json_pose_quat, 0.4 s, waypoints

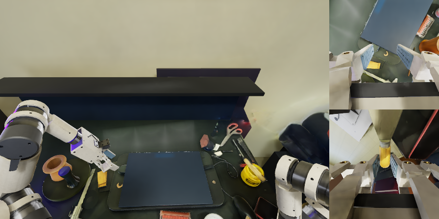R 213 -346 118, -33 -28 -90, 75 -66 -7, 23. L 479 188 182, 16 -35 -92, -89 -45 1, 50. Base. Camera 167 -1 676, 79 -2 -61, -2 -100 0
{"right": {"position": [0.213, -0.346, 0.118], "rotation": [0.060, 0.886, 0.406, -0.217], "gripper": 0.023}, "left": {"position": [0.479, 0.188, 0.182], "rotation": [0.107, 0.835, -0.514, 0.164], "gripper": 0.050}, "base": [0.000, 0.000, 0.000]}

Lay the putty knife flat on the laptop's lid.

{"right": {"position": [0.208, -0.349, 0.151], "rotation": [-0.031, 0.948, 0.257, -0.186], "gripper": 0.000}, "left": {"rotation": [0.108, 0.835, -0.515, 0.165]}}
